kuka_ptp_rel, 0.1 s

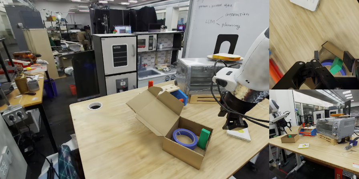R joints 17 -8 9 -148 -34 142 0, 434 141 147, 24 -29 -93, -73 57 -37, 46. Camera 266 634 475, 76 -47 -44, -52 -85 0

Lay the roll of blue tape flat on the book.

PTP_REL {A1 0.30, A2 1.57, A3 -0.14, A4 1.90, A5 3.54, A6 -0.48, A7 -3.68}
